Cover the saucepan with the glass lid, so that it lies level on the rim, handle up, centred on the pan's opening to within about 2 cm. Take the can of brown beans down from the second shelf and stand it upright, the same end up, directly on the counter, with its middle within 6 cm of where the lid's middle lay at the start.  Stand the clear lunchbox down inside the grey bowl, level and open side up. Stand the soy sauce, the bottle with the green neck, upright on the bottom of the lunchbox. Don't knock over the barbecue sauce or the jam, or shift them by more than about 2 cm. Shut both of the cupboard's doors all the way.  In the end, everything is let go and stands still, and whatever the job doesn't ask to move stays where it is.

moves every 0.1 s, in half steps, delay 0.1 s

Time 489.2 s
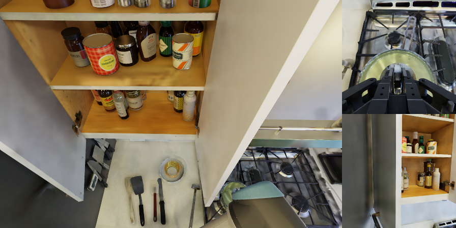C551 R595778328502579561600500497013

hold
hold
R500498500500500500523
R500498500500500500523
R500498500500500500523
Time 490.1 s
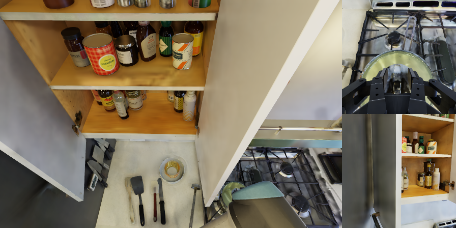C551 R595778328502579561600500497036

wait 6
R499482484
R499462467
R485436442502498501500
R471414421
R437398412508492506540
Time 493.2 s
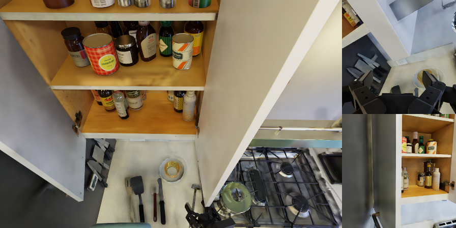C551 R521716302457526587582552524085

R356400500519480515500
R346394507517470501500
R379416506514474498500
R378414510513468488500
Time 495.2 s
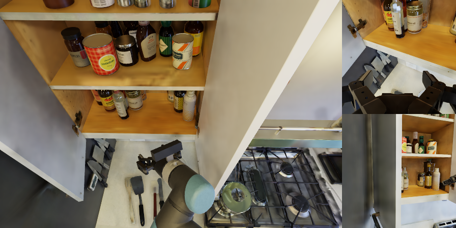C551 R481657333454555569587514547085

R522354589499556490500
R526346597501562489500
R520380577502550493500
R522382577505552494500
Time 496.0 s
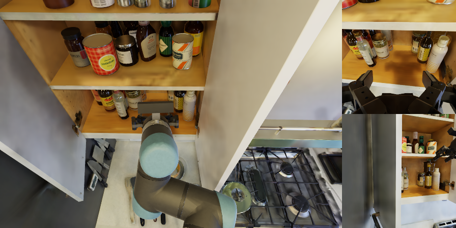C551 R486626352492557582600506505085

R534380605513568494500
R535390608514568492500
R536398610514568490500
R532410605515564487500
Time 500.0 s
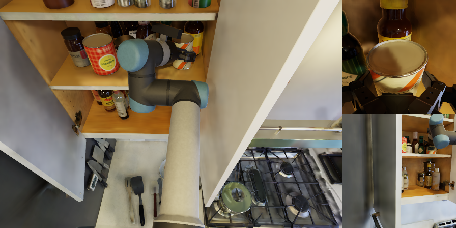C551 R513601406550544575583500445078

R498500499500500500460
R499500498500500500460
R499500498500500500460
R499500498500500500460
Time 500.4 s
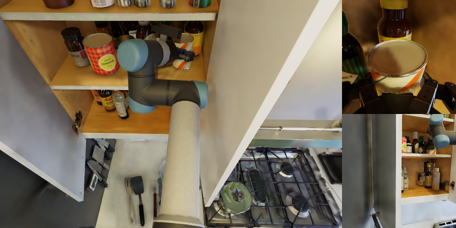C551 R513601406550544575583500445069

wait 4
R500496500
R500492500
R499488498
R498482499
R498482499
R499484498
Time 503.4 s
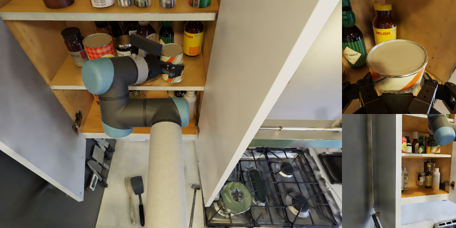C551 R502598380560538570576499435069

R452516268515526487490
R464516302514520490490
R478514361510514493490
R488512416505508494490
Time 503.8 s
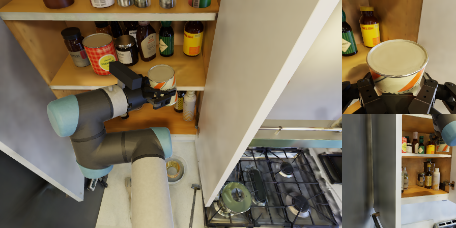C551 R496599354569531565569499428069

R494508456
R496508478
R497506490
R496506495
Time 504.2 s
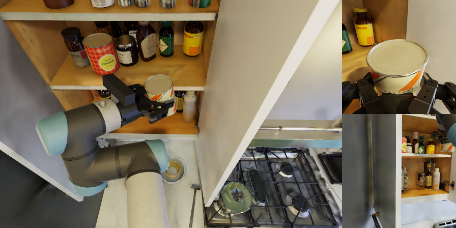C551 R495599346571529564567500426069

R498504499
hold
hold
R496520509
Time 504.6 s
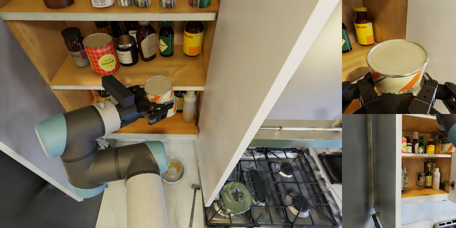C551 R495600346571529564567499426069

R486570531498500501490
R471646558494502502490
R454736580490504503490
R459710568492504502490
R452772564490504501490
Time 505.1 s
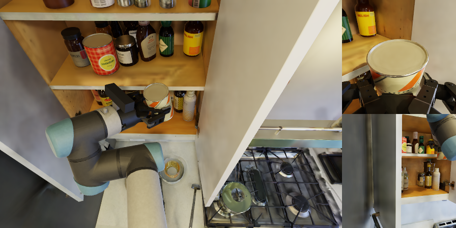C551 R492614351572530563566498425069

R464708542492502500490
R456768529489504499490
R468708518492502500490
R464766498489504499490
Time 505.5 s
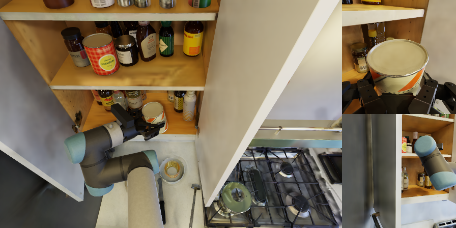C551 R487643357572533561565496425069

R473706491494502500490
R472752468491504498490
R475774441491504496490
R481722447491504496490
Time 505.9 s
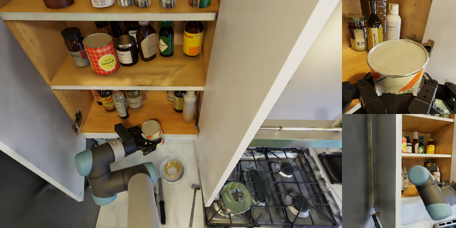C551 R483671356573534559564493424069

R486722429491504496490
R493692425493502496490
R497656432493502498490
R500608448
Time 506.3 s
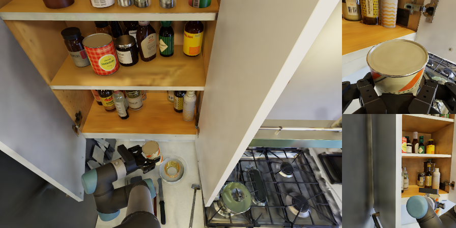C551 R481698348574535557563490423069

R501566466
R501536483
R500520494
R499512498
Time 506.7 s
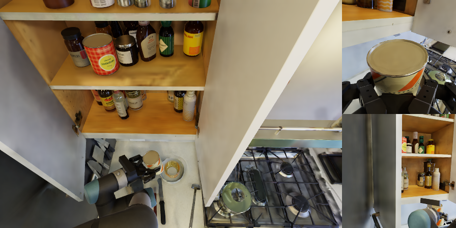C551 R481708343575536556563488423069

R500508500
hold
hold
hold
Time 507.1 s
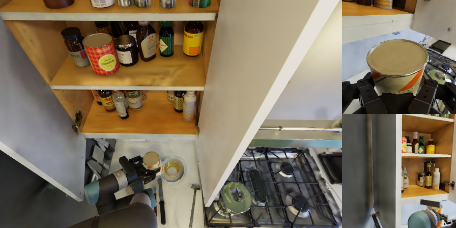C551 R481709343575536556563488423069

R497504511
R489526534499496502490
R477560571497492505490
R464604612495486510490
R452652649494480514490
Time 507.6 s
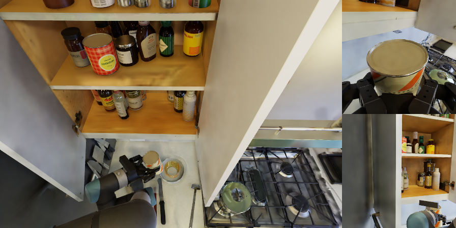C551 R479712346574537556564488424069

R443698679493476519490
R456666644494480516490
R454696651494476516490
R454726651494472516490
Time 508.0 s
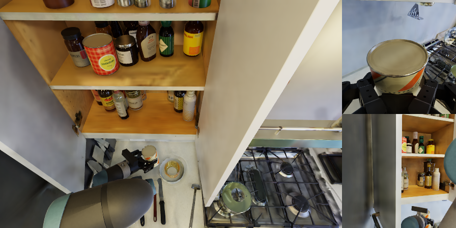C551 R473732365566543561571490430069

R464684619498478513490
R462716621498474513490
R464738612498472513490
R473692587499476511490
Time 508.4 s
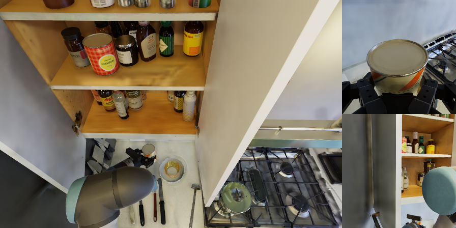C551 R468757380557548566578493438069

R475710580499474511490
R477712565499474511490
R478712554501474510490
R483694540500476508490
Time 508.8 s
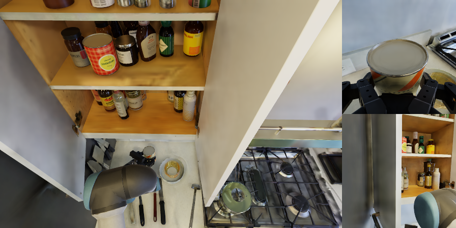C551 R465783390547551572584496447069

R487650527502480506490
R492600517501486504490
R495556510501492504490
R498528507
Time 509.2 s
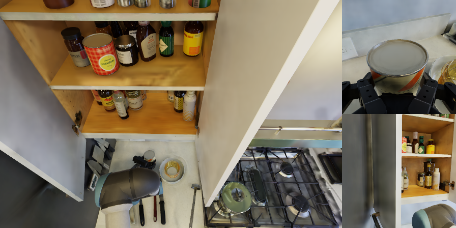C551 R463803394540552575589499454069

R499510504
R499502504
R499498504
R499498504
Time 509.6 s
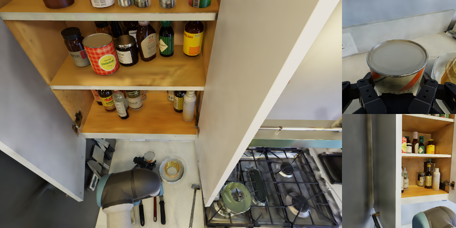C551 R463806394538553576589500455069

R501498504
hold
hold
hold
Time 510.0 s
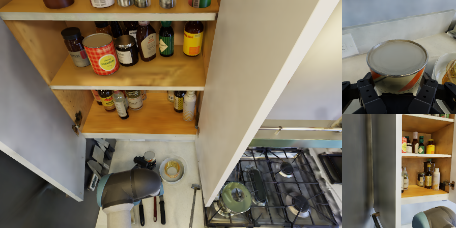C551 R463806395538553576589500455069

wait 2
R500514500
R500542500
R500556500
R499550498
R499536498
R499522498
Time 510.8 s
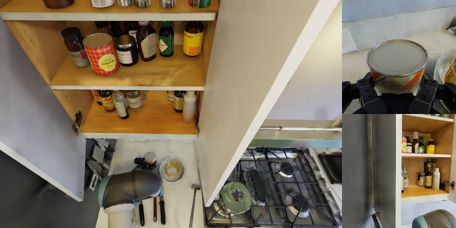C551 R463811395538553576589500455069

R499512498
R500506500
hold
hold
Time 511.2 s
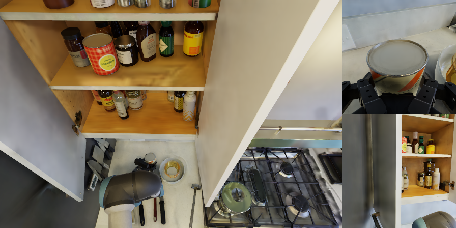C551 R463813395538553576589500455069

hold
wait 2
R500498500500500500516
R500498500500500500516
R500498500500500500516
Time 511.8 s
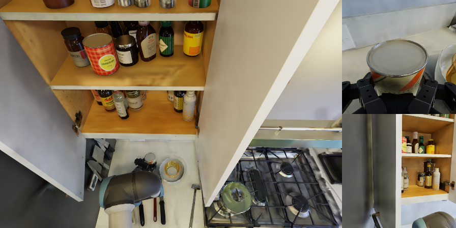C551 R463813395538553576589500455069

R500498500500500500516
R500498500500500500513
hold
hold
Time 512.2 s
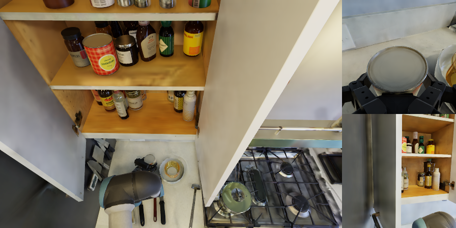C551 R463813395538553576589500455085

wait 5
R491488482
R481474462
R465448431
R452428406
R452400391498496494462
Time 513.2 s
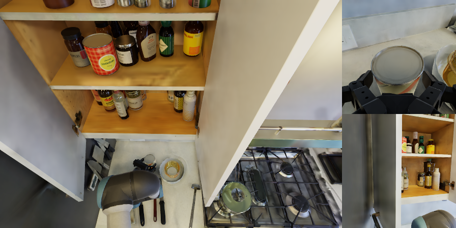C551 R461810391538553576589500455085

R454378384495490489462
R469356392492484479462
R481384420493484481490
R492372429490480474475
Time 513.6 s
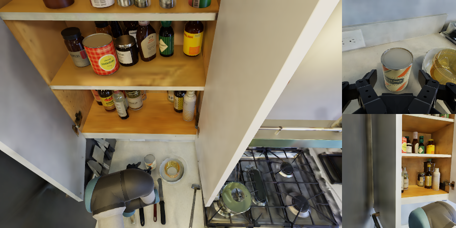C551 R456796378538552576591495458065

R502362441488476466489
R508344448486472458500
R514332454486470450500
R517328460484470446500
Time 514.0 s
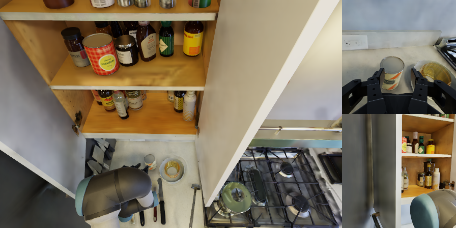C551 R455780370537551577593481468047

R520328467486470444500
R521328471485470442500
R522330475485470440500
R522332477485472440500
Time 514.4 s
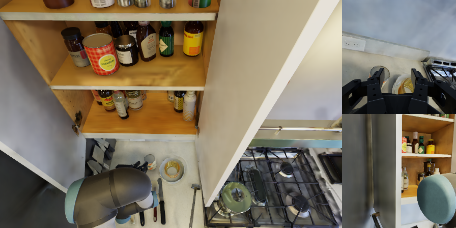C551 R458759366539547579589459481047

R525332478485472440500
R525334480485474440500
R525334480484474438500
R528336482486476437500
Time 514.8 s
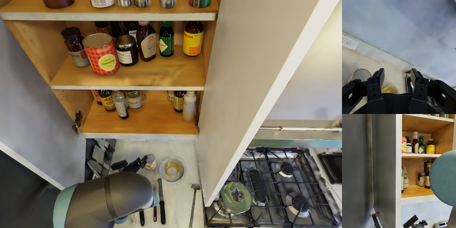C551 R460738364540542581577437495047

R529336483486476437500
R529336483486478437500
R529334485486478435500
R528334488484480436500
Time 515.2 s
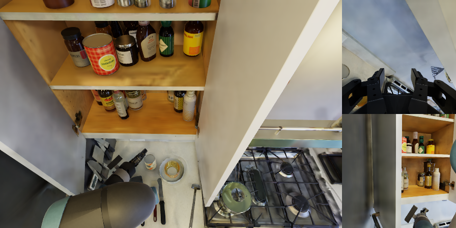C551 R463718362542536583558419506047

R528332490484480436500
R529332492484482436500
R531330491484482436500
R531330491486482435500
